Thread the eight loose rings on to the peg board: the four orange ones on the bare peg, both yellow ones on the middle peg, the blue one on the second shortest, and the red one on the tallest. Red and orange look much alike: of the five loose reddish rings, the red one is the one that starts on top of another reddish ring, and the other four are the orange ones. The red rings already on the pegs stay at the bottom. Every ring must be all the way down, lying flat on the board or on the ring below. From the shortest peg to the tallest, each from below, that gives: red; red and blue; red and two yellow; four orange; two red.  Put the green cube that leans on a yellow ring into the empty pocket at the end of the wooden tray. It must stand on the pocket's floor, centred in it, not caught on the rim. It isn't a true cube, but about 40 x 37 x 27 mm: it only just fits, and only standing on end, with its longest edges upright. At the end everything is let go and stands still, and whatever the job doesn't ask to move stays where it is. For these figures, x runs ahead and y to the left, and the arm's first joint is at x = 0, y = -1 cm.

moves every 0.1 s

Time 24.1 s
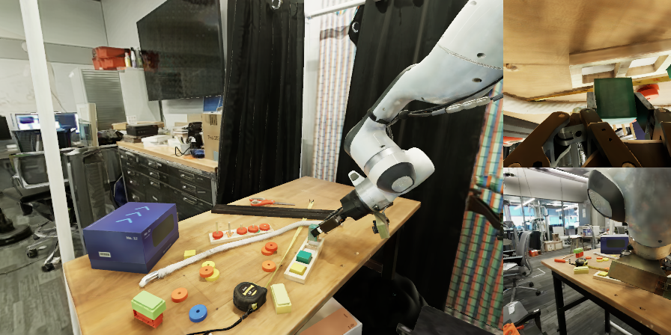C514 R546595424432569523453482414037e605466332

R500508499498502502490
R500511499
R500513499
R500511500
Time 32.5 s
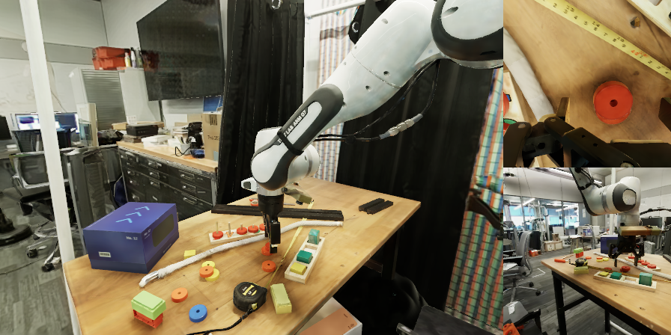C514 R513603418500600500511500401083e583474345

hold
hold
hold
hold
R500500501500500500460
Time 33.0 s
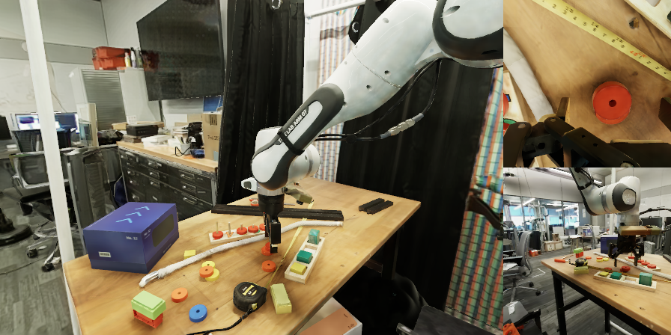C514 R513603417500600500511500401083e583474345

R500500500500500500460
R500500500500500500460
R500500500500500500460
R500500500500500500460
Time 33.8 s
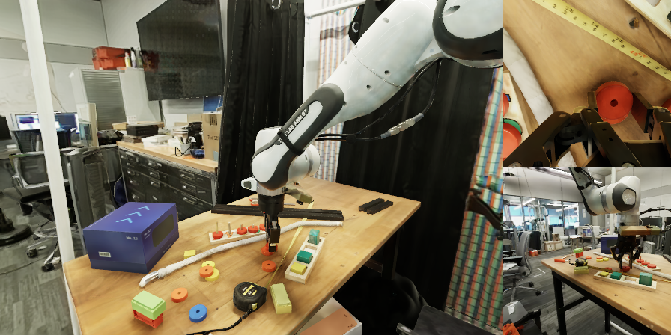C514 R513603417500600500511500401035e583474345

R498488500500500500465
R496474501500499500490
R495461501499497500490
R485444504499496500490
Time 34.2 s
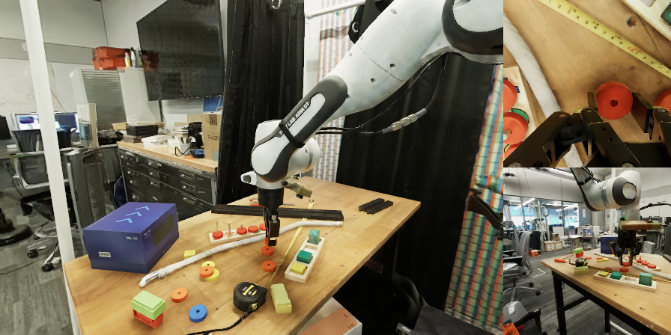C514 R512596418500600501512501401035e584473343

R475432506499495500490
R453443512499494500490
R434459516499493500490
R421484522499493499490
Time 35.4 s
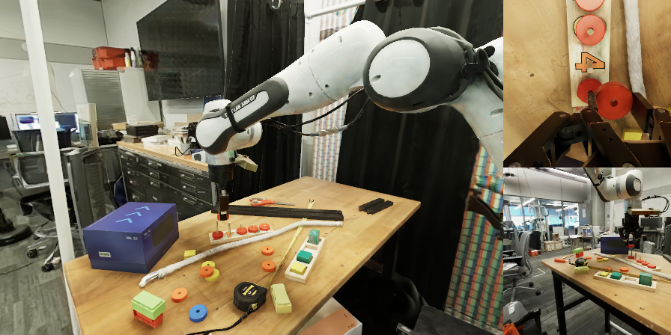C514 R475584433499600501525501403035e566490357

R481511507498496499490
R484510505499497499490
R486510503499497500490
R488509501
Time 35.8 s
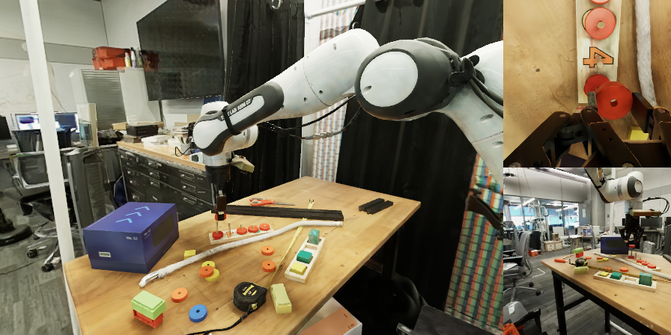C514 R473585435499600501526501403035e564493359

R490508500
R490508500
R491508500
R492507500
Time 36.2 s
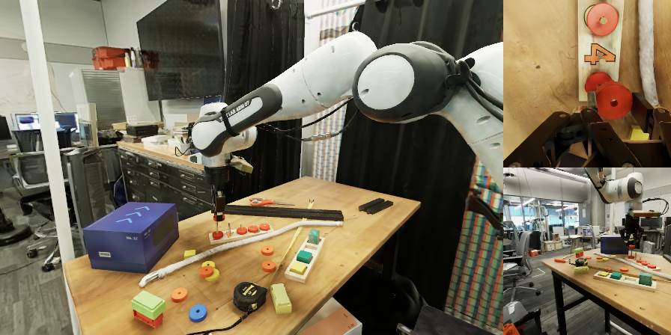C514 R472586435499600501527501404035e563494359

R494506500
R497503500
hold
R500498499
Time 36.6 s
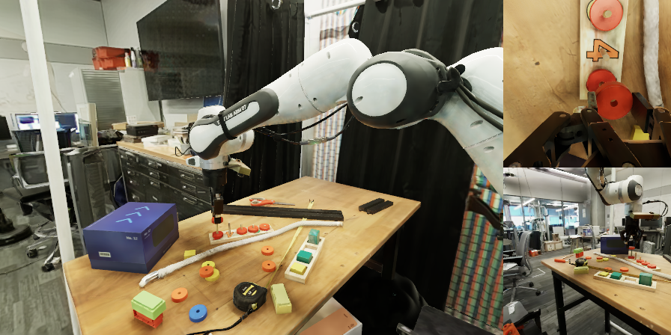C514 R470588435499600500528500404035e562496360

R501497499
R501498499
R501499499
R502500498
R502500498
R502500498
R502500498
R502500498
R502500498
R502500498
R501499499
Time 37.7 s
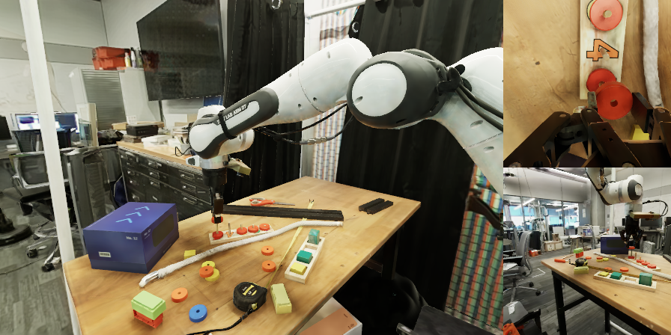C514 R471588435499600500528500404035e562496360

R501499499
R501498499
R501498499
hold
hold
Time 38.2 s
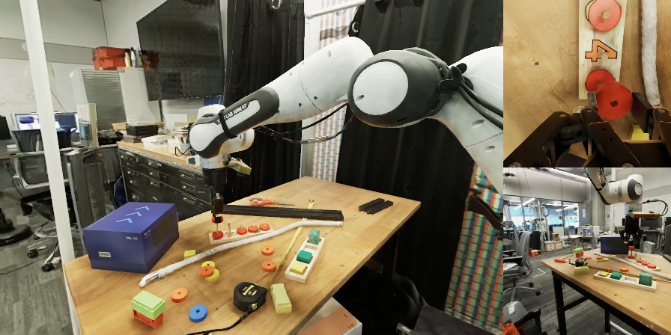C514 R471587434499600500528500404035e562496360

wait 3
R499503502
R499505503
R498506504
R497507505
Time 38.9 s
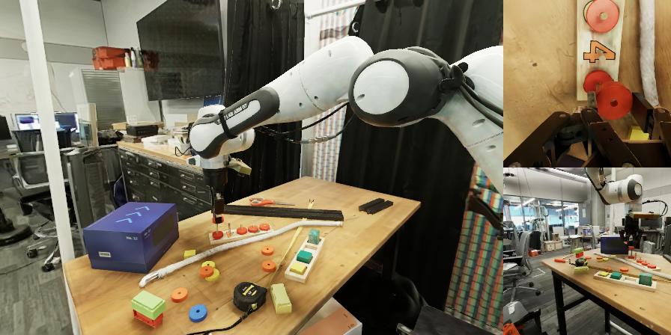C514 R471588434500600500529500404035e562495360

R496507506
R495507506
R494508507
R494508508
R493508508
R492507509
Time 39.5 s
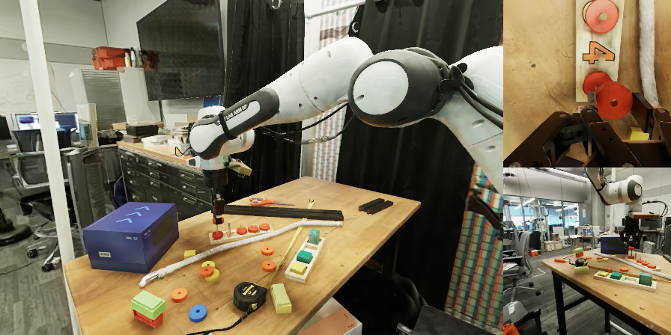C514 R471588434500600499529499404035e562496360

R493507509
R493507509
R493507509
R493506509
R492506509
R492506509
R493505509
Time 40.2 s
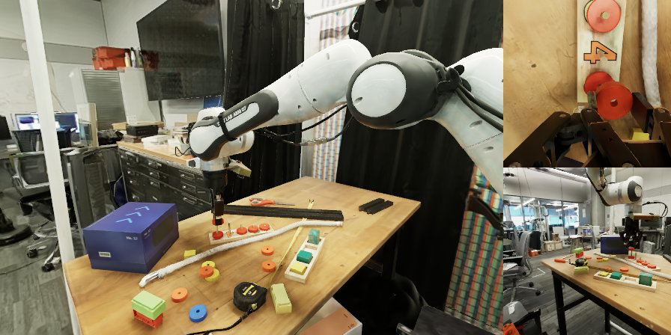C514 R471589435500600500528500404035e562496360

R494504507
R496503505
R498503502
R499502501
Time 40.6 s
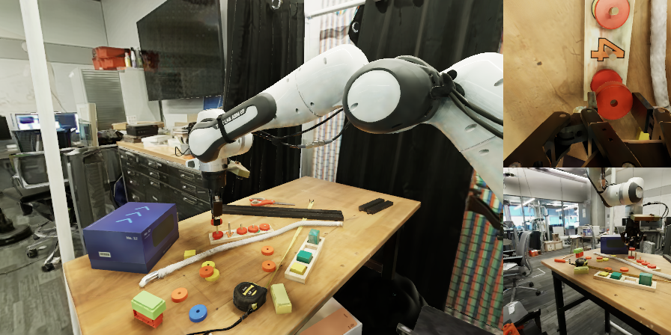C514 R470590436499600500528500404035e561498361

hold
R500498500
R500497500
R501498499
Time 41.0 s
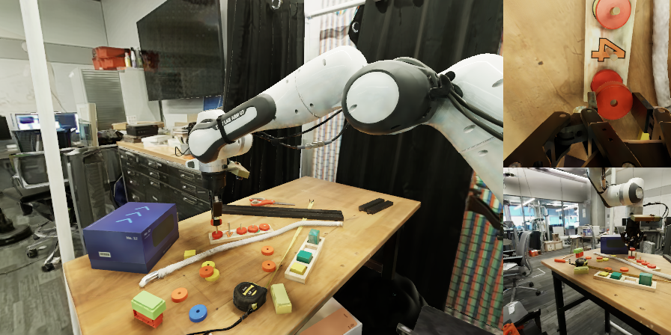C514 R469591436499600500528500404035e560499361

R501498499
R501499499
R501499499
R501499499
R501499499
R501499499
R501499499
R501499499
R501499499
R501499499
R501499499
R501499499
R502504498
R502509498
R503513497
R503517497
R502520498
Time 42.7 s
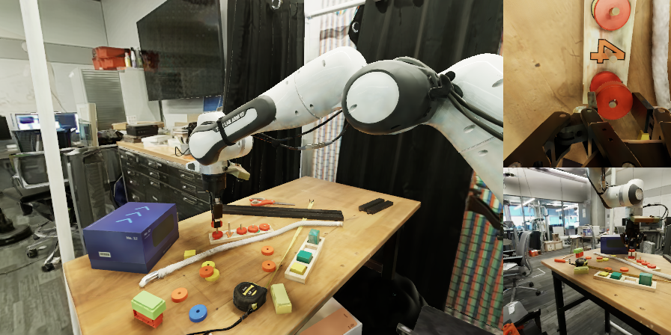C514 R470593436499600500528500404035e560499361

R502521498
R501522499
R501522499
R500518500
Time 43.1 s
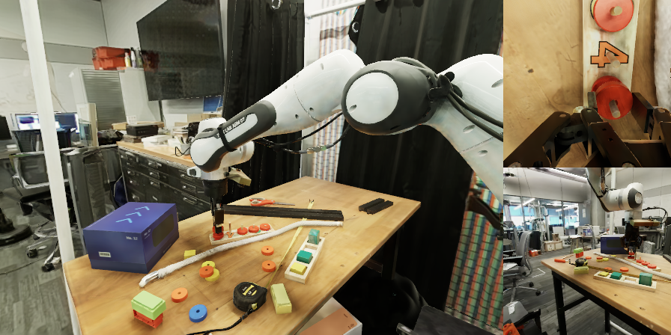C514 R471597435500600500528500404035e560499362

R500514501
R499509501
R499507501
R498507501
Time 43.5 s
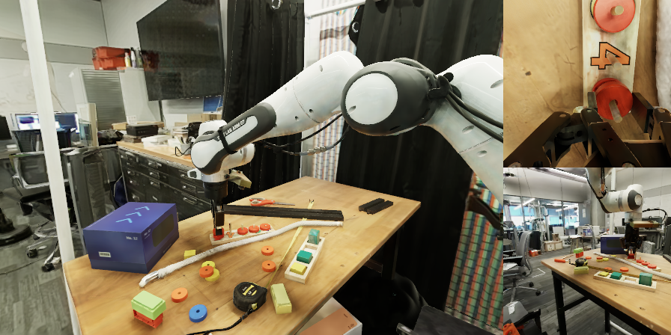C514 R471598435500600500528500404035e560499362

R498507501
R499506501
R499505501
R499503501
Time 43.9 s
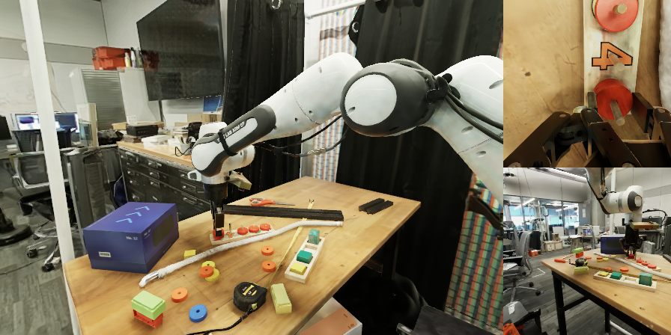C514 R471599435499600500528500404035e560499362

hold
hold
hold
R500500500500500500540
R500499500500500500540
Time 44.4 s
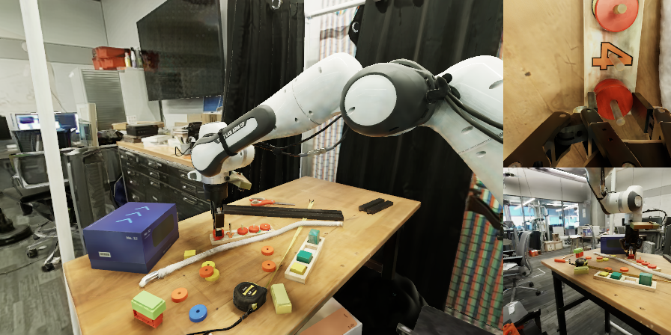C514 R470599435499600500528500404040e560499362

R500498500500500500540
R500495500500500499538
R500485499500500499529
R500476499500500499520
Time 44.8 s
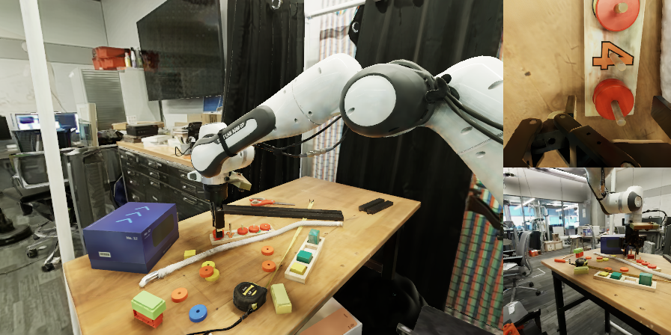C514 R470599435499600500528501404076e560499362

R500464488500500499511
R502454475
R504458451
R505466431
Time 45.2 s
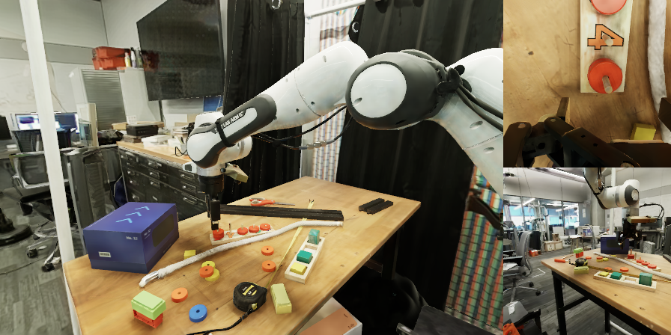C514 R467591431498600502530502405082e561495358

R508479416498501498500
R510487410498502498500
R511499413
R512508417
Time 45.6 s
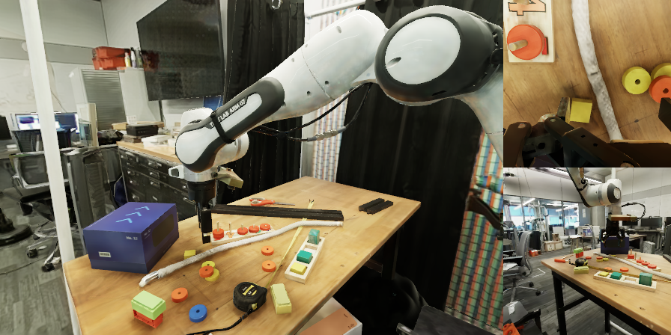C514 R466590407499600500531500405082e564486349

R513520436
R513528453500502500500
R513527472
R511523484
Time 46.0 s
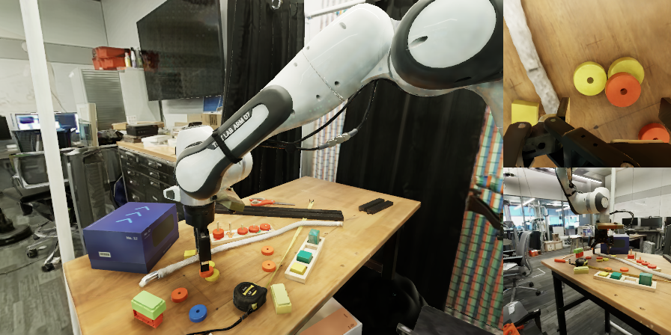C514 R467598393499600500532500405082e565483344

R508514490
R505508493
R502502495
R501498496
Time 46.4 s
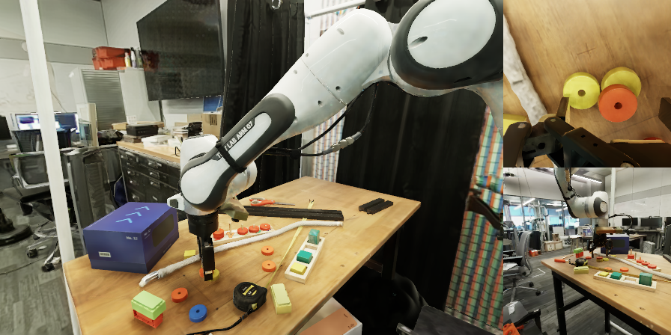C514 R469603392499600500531500405082e565483344

R500496497
R500496497
R500496497
R500496497
R500496497
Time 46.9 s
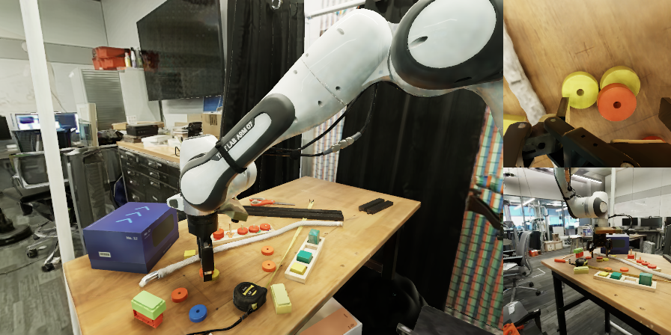C514 R469603391499600500530500405082e565483344

R501496498
R502496500
R502496501
R503497501
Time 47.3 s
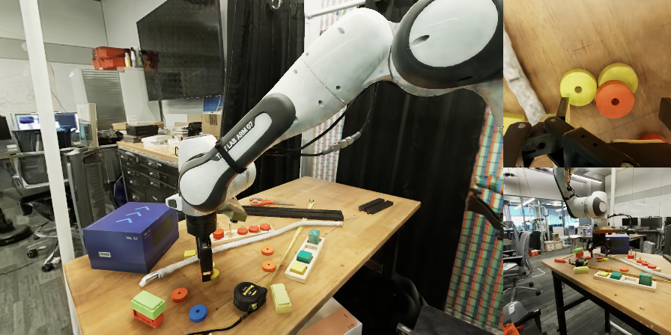C514 R468603391499600500529501404082e565483344

R503497501
R503499500
R503500499
R503500499
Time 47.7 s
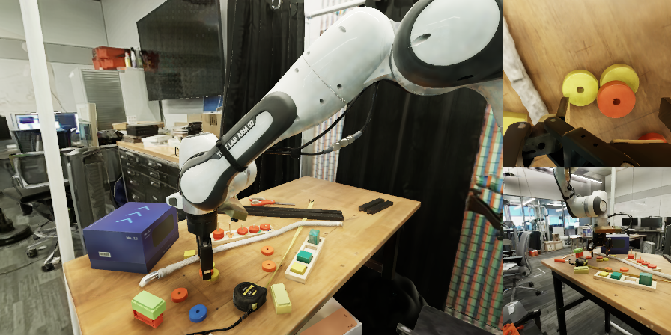C514 R469602391499600500529501404082e565483344

R502500499
hold
hold
hold
R500500500500499499460
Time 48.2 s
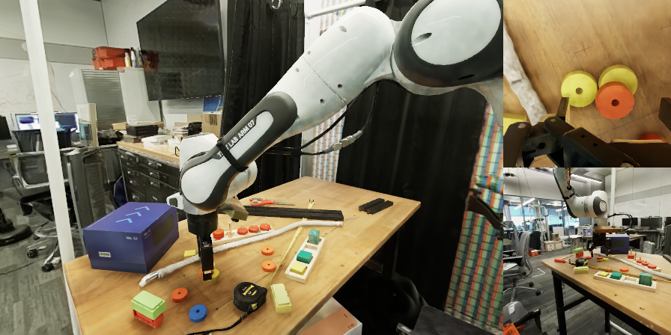C514 R469602391499600500529501404081e566483344

R500500500500499499460
R500500500500499499460
R499500500499499500460
R499500500500500500460
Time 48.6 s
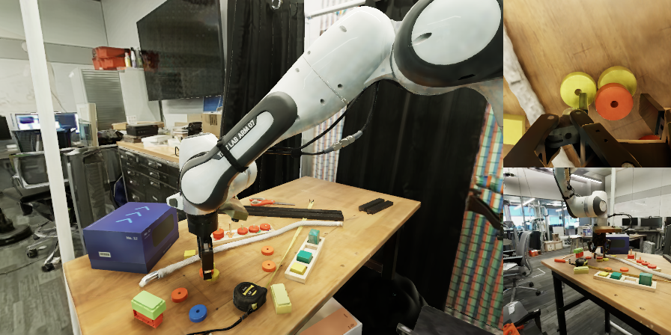C514 R469603391499600500530500405046e566483344

R499499500500500500460
R499499500500500500460
R499500500500500500465
R499494502500500500465
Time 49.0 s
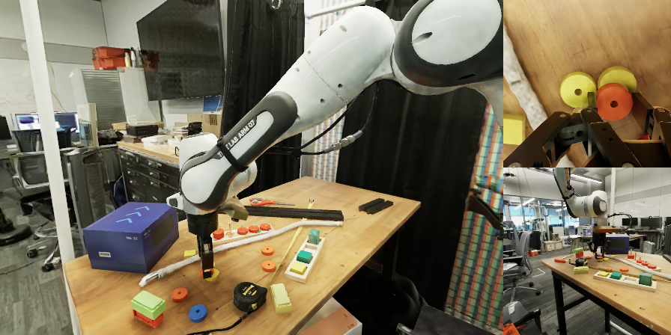C514 R469602391500600500530500405035e566483344

R500488503500500500465
R501474506
R503462508
R512450523
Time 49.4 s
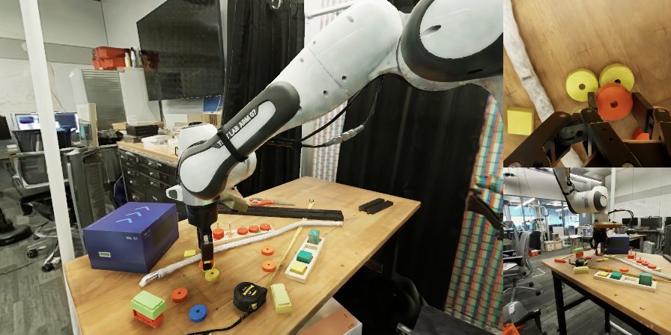C514 R470597392500600501529501404035e567481343

R519443536
R530456554
R536473566
R537493573
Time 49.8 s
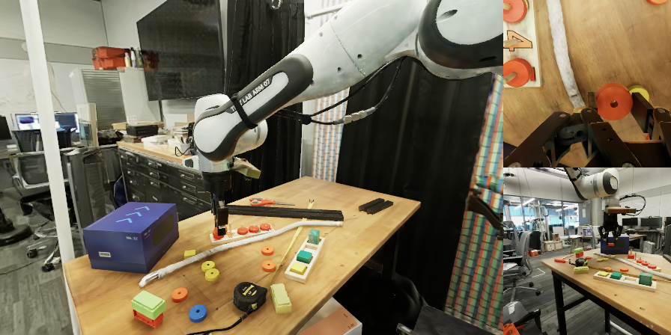C514 R480581409501600503530502404035e574478344

R534505576497499501490
R517515566497499502490
R500522556497499502490
R485525540497499502490
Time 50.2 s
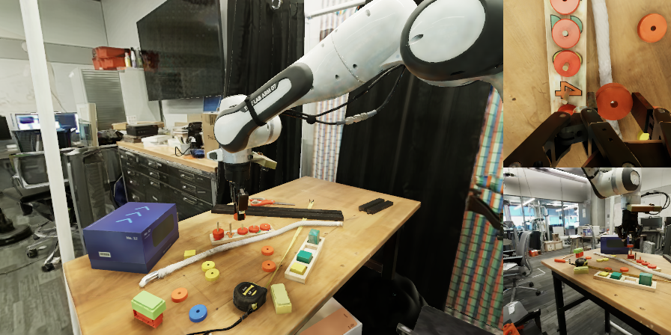C514 R489583429501600502530502404035e574481351

R476526530497499502490
R475523521
R477519517
R480515513
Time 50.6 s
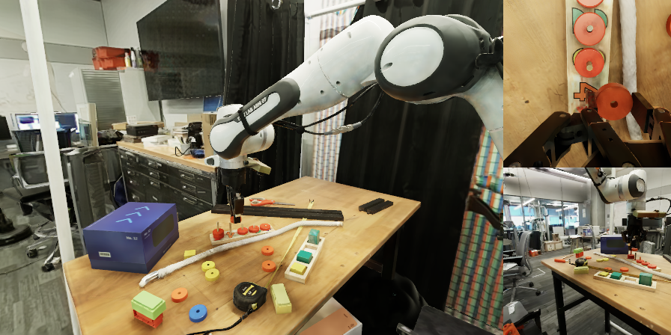C514 R485588434501600501530501405035e570487356

R483512511
R485510508
R487509506
R489508504
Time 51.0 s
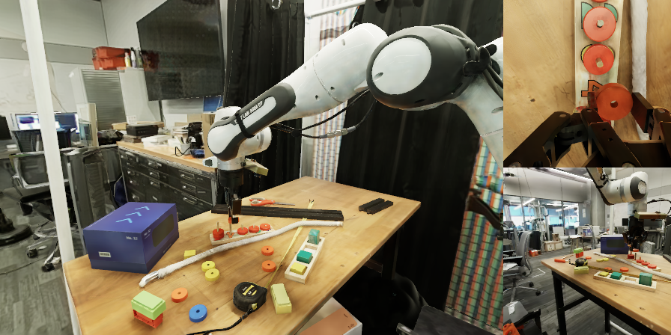C514 R484589436500600501530501405035e568489358

R490507503
R490507502
R491506502
R491507502
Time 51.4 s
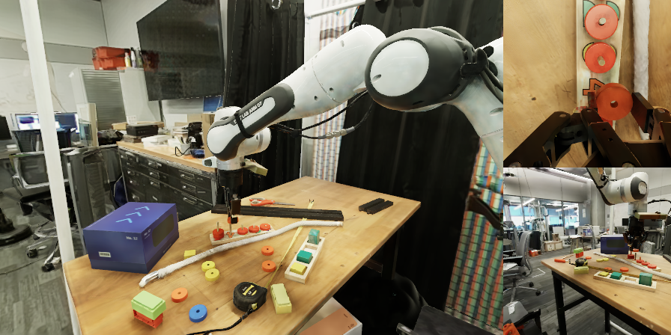C514 R483589436500600500530500405035e568490358

R492506502
R495505502
R497503501
hold
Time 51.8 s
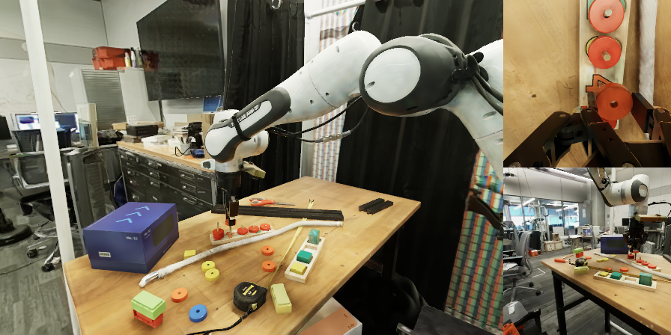C514 R481591437499600499530500405035e567491359

hold
R501498500
R502498500
R502499499
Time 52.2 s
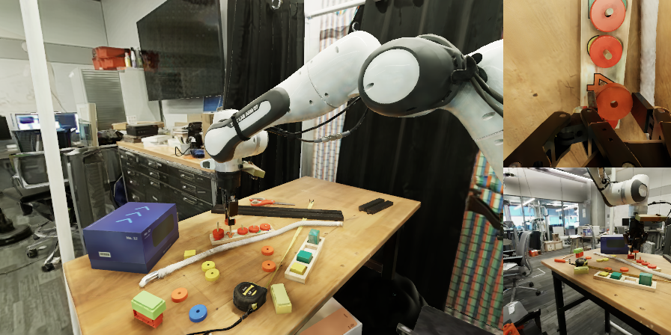C514 R481591437499600500530500405035e566491359

R502499499
R501499499
R501499499
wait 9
R501502500
R501504502
R500505502
R500506503
R499506504
R498507504
R497507505
R496507506
R496507506
R496508506
R497508505
R498508504
R498508504
R498508504
R498508504
R498507504
R498507504
R497506504
R497504505
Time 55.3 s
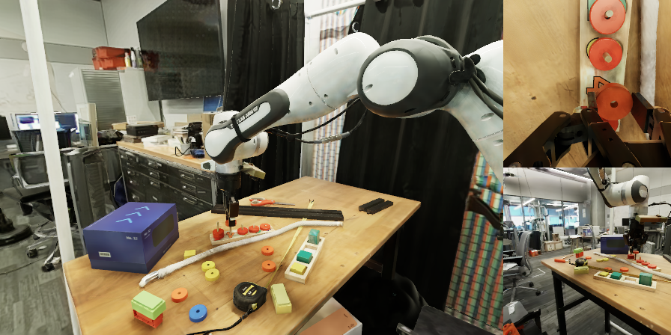C514 R481592437500600499530499405035e566492360

R497504505
R497504504
R497504504
R498504503
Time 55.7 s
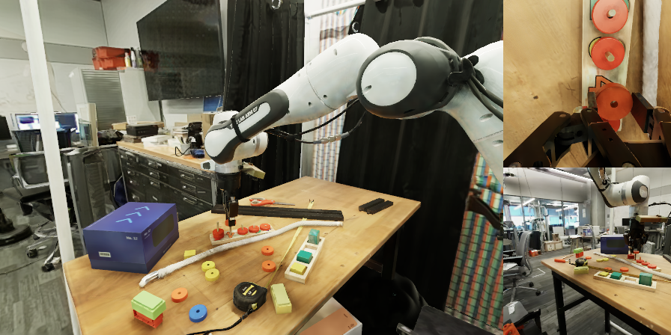C514 R481592438499600499530500405035e566492360

R498504502
R499504502
R499501502
R499496502
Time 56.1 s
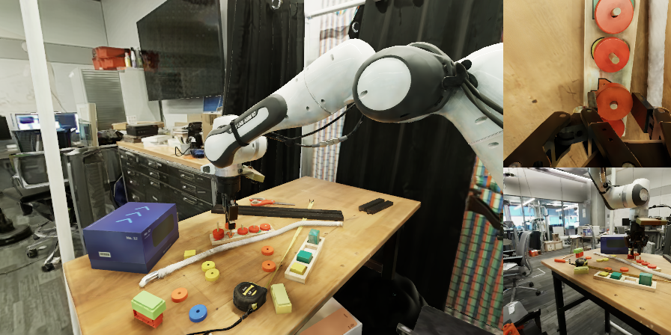C514 R481595438500600499530499405035e565494361

R499492501
R500492500
R501494499
R502496497
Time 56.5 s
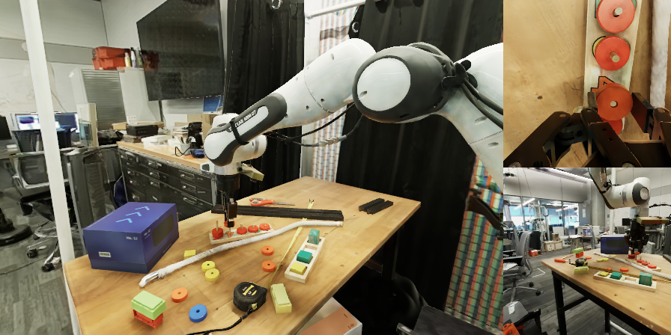C514 R480594439499600500530500405035e565494361

R503497497
R503498497
R503499496
R503499496
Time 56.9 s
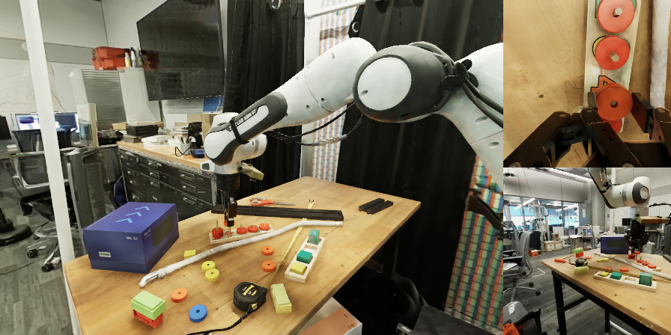C514 R480593439499600500530500405035e565494361

R503500496
R503500496
R503501497
R502501498
